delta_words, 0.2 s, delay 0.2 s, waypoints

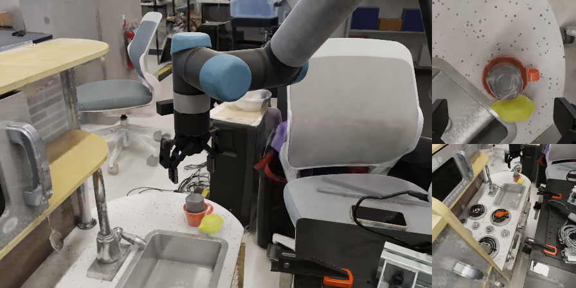R -51 397 730, -1 100 1, 84 1 54, 85. Camera 527, 0 40 91, 100 0 0

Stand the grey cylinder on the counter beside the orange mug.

R right 4 down 16 away 5 tipaway 0
